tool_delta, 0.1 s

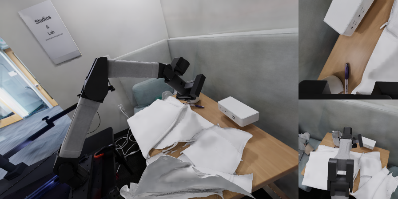R 81 372 542, 49 86 13, -62 45 -64, 25. Camera 477, -19 47 86, 93 37 0

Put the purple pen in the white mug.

R487496525499499501501
